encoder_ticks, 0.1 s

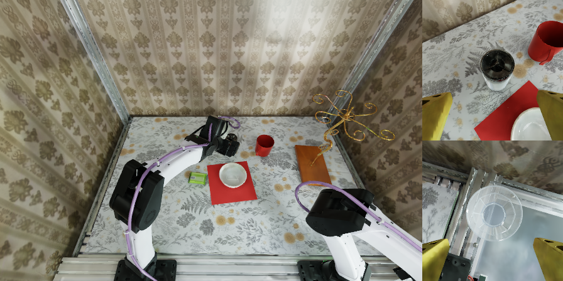R joints -130 50 41 -64 -25 -54, -57 -480 136, 15 -48 -87, -95 -30 0, 92. L joints -31 108 82 -16 -1 1, 453 37 160, 64 -36 -68, -50 -86 -1, 92. Camera -70 77 811, 63 2 -78, 1 -100 -1
565,2620,2514,1323,1764,1434,92,1693,3275,2976,1863,2037,2054,92

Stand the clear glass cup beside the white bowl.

565,2620,2514,1323,1765,1434,93,1691,3275,2976,1860,2038,2056,93
